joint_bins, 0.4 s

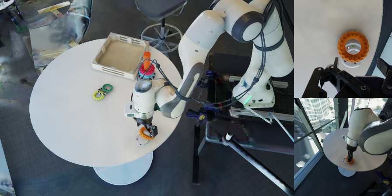R joints 15 34 15 -116 -5 149 -20, 519 311 77, -3 8 -100, -80 60 7, 88. Camera 429 824 1166, 9 -54 -83, -99 -16 0

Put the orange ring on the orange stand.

127 128 129 128 127 128 129 253
